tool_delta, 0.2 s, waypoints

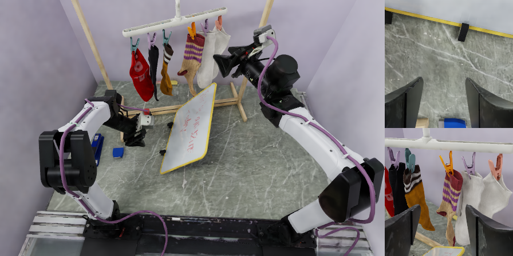R 112 399 564, -62 -24 75, 77 0 64, 61. L -175 730 454, 68 72 9, 7 6 -100, 56. Camera 831, 2 82 57, 100 -3 0

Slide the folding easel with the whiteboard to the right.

R500500500500500500499 L510514513480504510501
